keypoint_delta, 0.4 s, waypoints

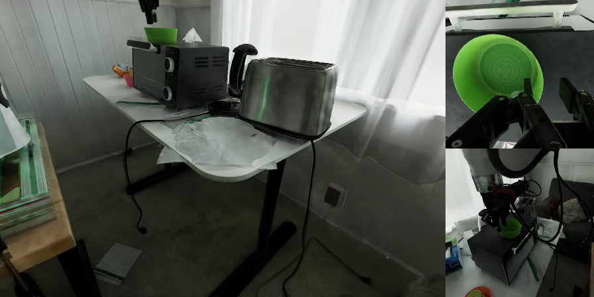R -265 -21 939, 9 99 -14, -62 17 76, 36. Camera 258, 2 48 88, 100 -3 0

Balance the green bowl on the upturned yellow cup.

R508542496498502506504500500
